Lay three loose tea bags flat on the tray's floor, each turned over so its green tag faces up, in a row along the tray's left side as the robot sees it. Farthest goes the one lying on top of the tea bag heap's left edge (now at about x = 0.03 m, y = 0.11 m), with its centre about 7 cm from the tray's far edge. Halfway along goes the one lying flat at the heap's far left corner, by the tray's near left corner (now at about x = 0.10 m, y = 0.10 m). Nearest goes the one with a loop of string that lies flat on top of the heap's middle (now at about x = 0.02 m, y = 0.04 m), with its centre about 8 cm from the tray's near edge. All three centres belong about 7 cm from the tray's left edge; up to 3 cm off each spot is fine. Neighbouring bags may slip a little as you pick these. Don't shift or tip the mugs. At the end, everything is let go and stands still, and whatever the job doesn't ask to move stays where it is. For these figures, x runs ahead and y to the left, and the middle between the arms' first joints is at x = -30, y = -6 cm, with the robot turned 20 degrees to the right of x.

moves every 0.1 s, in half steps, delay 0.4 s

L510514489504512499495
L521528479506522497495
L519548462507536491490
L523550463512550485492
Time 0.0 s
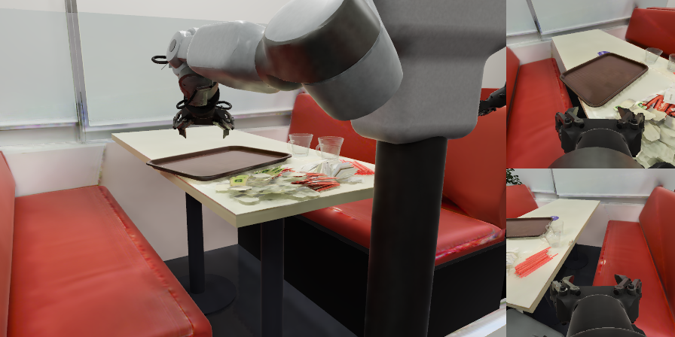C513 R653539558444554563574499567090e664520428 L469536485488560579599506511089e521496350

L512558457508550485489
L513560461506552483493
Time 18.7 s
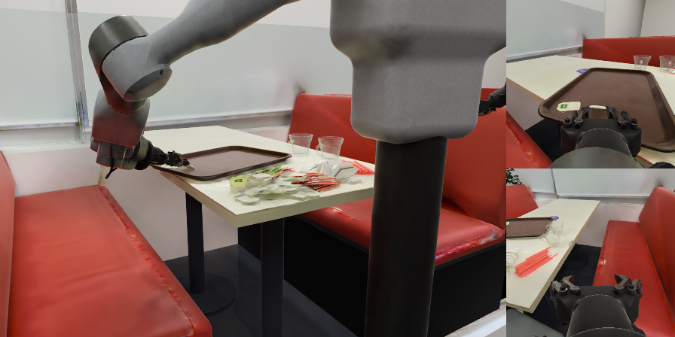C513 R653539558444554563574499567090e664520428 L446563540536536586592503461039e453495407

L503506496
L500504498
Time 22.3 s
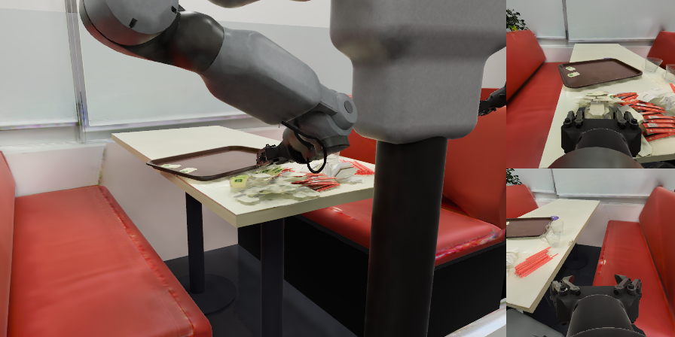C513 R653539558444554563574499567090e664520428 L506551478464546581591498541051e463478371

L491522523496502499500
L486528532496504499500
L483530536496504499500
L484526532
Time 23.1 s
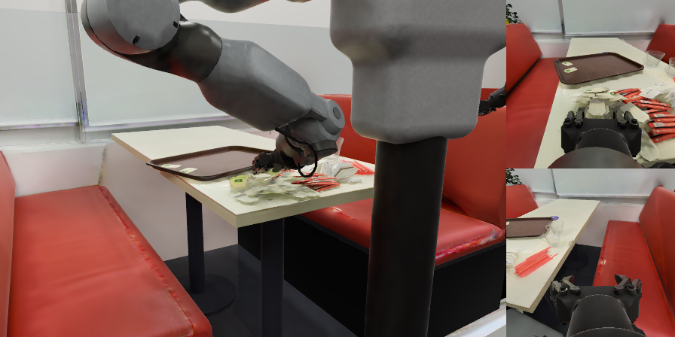C513 R653539558444554563574499567090e664520428 L504557484467549580592498539051e463482373

L498502502500500500494
L498502500500500500487
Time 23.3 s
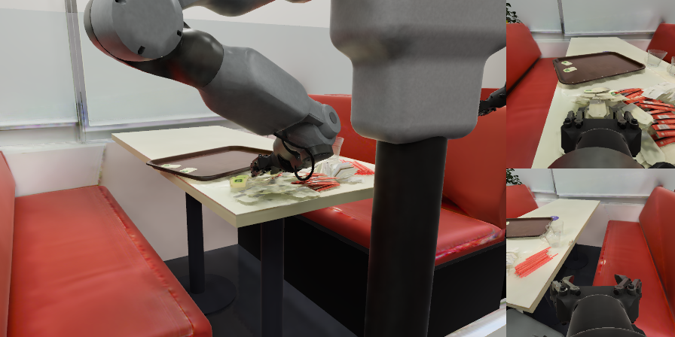C513 R653539558444554563574499567090e664520428 L503559487467549581592499539051e464484373

L498502500500500500487
L498502500500500500487
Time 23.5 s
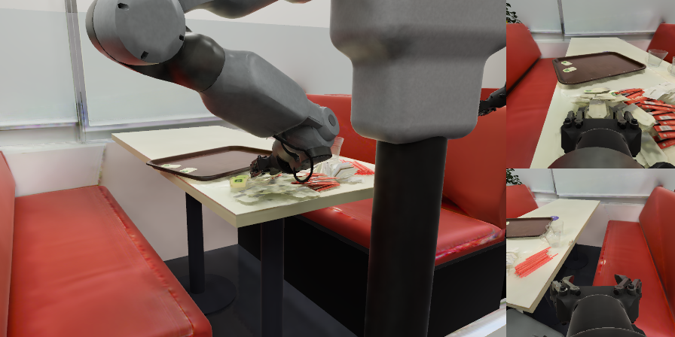C513 R653539558444554563574499567090e664520428 L503559488467549581592499539050e464484373

L498502500500500500487
L498502500500500500494
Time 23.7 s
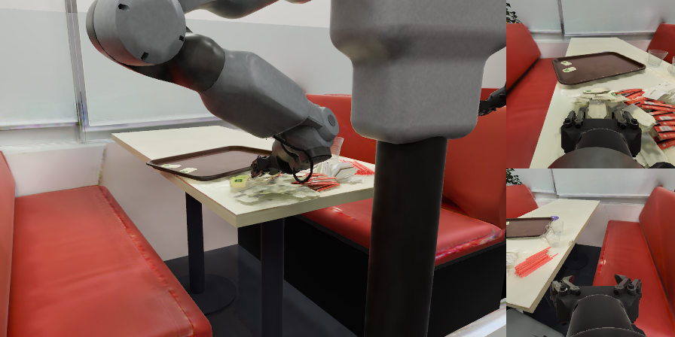C513 R653539558444554563574499567090e664520428 L503560488467549581592498539045e464485373

L498502500500500500494
L501494496500500500494
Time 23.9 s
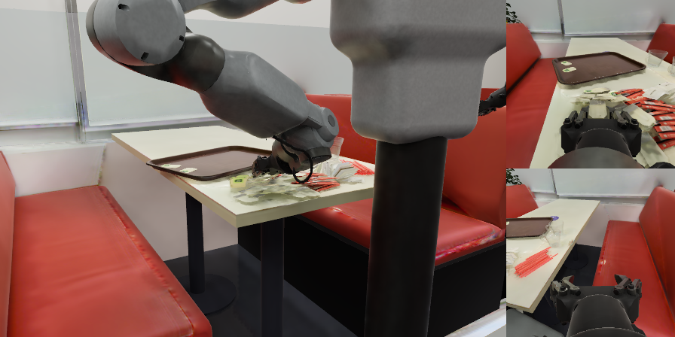C513 R653539558444554563574499567090e664520428 L503560488467549581592498539039e464485373

L503486492500500500504
L505466493
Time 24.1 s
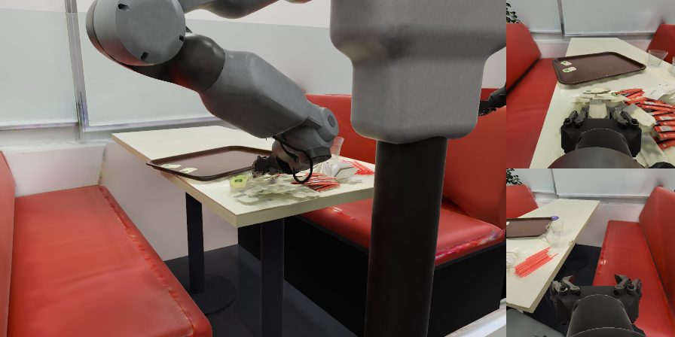C513 R653539558444554563574499567090e664520428 L503560488467549581592498539039e464485373

L505450495
L506464501
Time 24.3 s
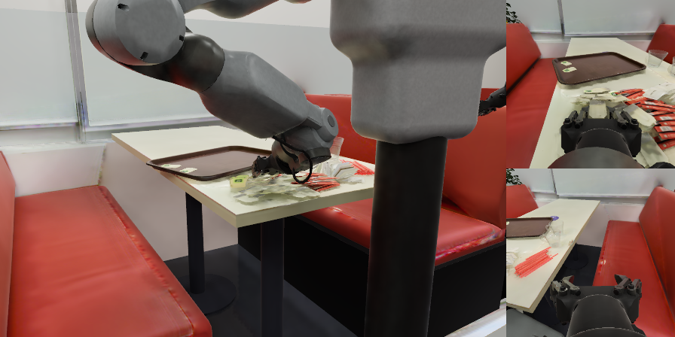C513 R653539558444554563574499567090e664520428 L503560488467549581592498539039e464484373

L506484503e505496493
L504494501e507500491
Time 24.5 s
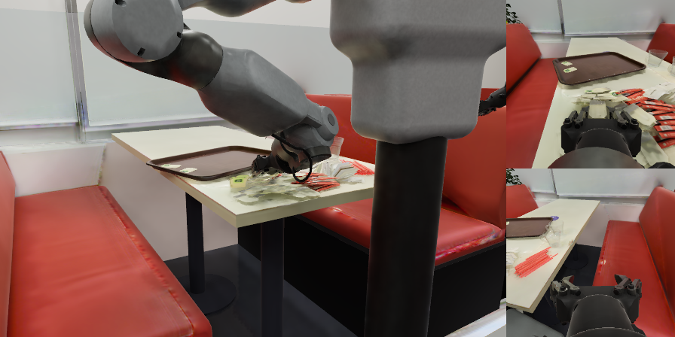C513 R653539558444554563574499567090e664520428 L503558487467549580592499539039e463483373

L504494501
L504494503
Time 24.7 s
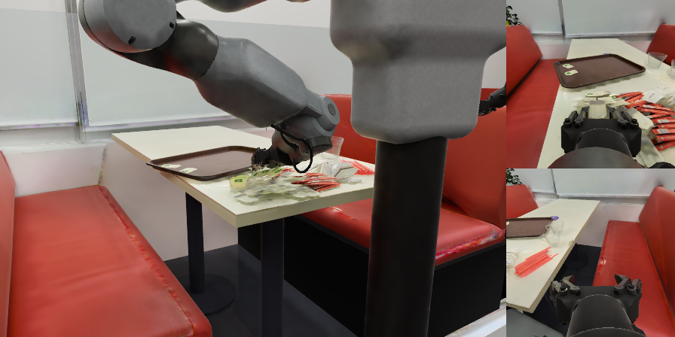C513 R653539558444554563574499567090e664520428 L503554486467549581592499539039e462480374

L504496503
L502496502
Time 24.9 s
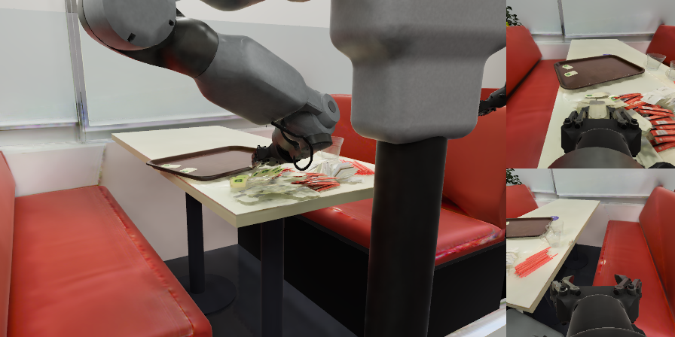C513 R653539558444554563574499567090e664520428 L503554486467549581592499539039e462480373

hold
hold
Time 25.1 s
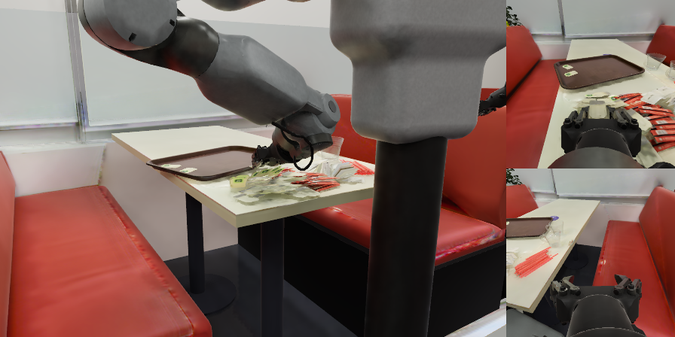C513 R653539558444554563574499567090e664520428 L503553486467549581592499539039e462480373

hold
hold
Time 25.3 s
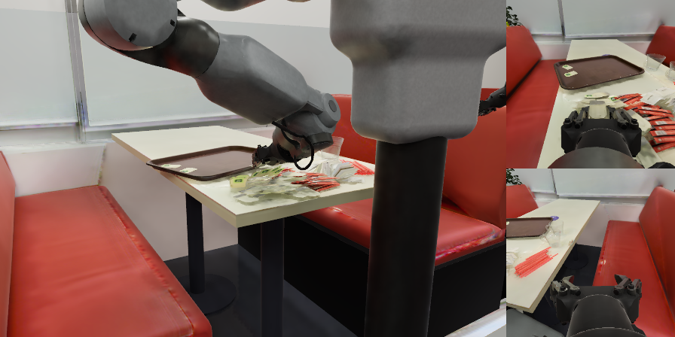C513 R653539558444554563574499567090e664520428 L503553486467549581592499539039e462480373

L488492513497504506500
L476484525494510513500
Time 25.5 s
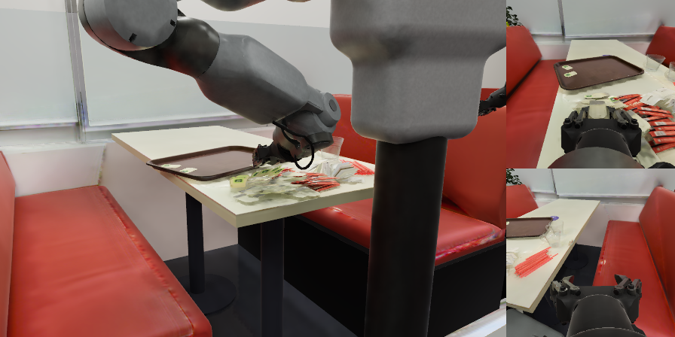C513 R653539558444554563574499567090e664520428 L503553486467549581592498539039e462480373

L467474538491528535500
L464474542487544555500
L464480542485548565500
L466482540485548567500
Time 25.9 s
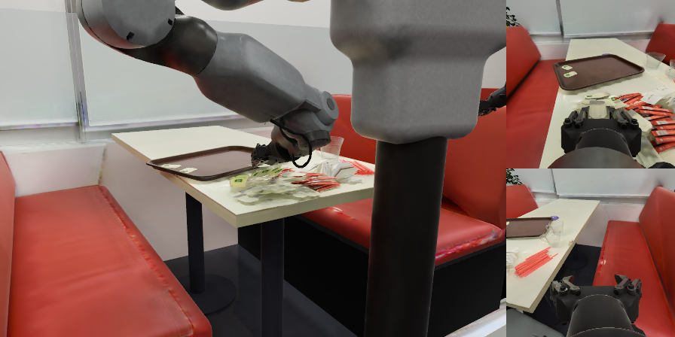C513 R653539558444554563574499567090e664520428 L502553488467550580593502537039e460479374

L465488536487548567500
L461490537489550567500
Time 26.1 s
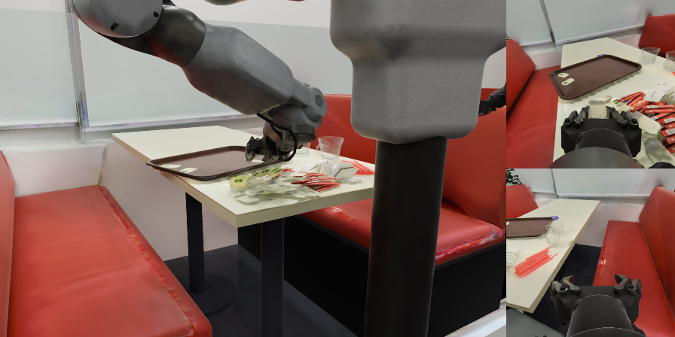C513 R653539558444554563574499567090e664520428 L499550491470548582595518524039e456474378

L459498535489548569500
L457496537493548570500
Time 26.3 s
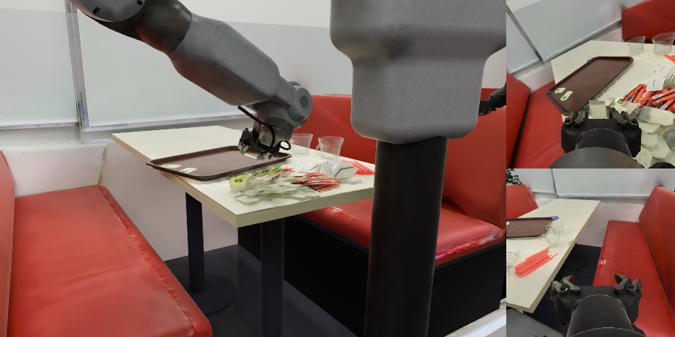C513 R653539558444554563574499567090e664520428 L496548495474547585591542505039e451469383

L457498537495546568500
L455502536495546570500
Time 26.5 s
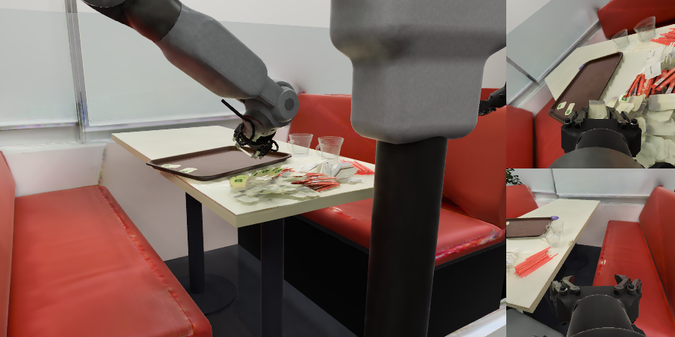C513 R653539558444554563574499567090e664520428 L493547499480545587577562486039e448464387

L457504535499546570500
L455502536501546571500
